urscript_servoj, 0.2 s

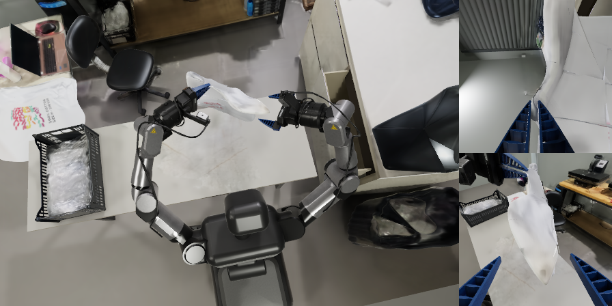R joints -121 -85 55 -66 50 -83 69, 438 -187 571, 50 72 -48, 82 -57 0, 100. L joints 52 157 99 -52 -25 -50 37, 555 25 613, 52 -84 -18, -9 15 -98, 9. Camera 11 -3 1570, 27 -1 -96, -18 -98 -4
servoj([-2.1044, -1.4776, 0.9589, -1.1602, 0.8791, -1.4562, 1.2123]) # right
rq_move(3) # right
servoj([0.9032, 2.7485, 1.7204, -0.9102, -0.4348, -0.8697, 0.6479]) # left
rq_move(232) # left

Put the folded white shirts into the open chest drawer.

servoj([-2.0800, -1.3979, 0.9791, -1.1063, 0.8925, -1.4386, 1.1660]) # right
rq_move(0) # right
rq_move(255) # left
